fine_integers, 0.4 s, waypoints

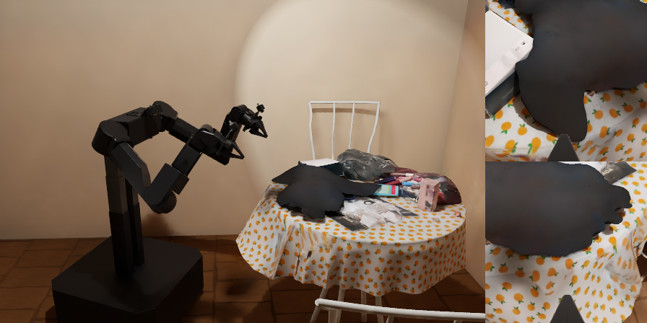R 671 -110 199, 82 21 -54, 24 -97 0, 0. L 671 188 202, 82 -21 -53, -25 -97 0, 0. Base. Camera 1290 -1675 792, -34 87 -34, 93 36 0
67111,-10972,19862,-26336,-3272,-14491,0,67066,18814,20204,26254,-3311,14549,0,0,0,0

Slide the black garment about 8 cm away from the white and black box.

67111,-10973,19863,-26332,-3277,-14515,0,67068,18821,20231,26249,-3307,14561,0,1930,436,0
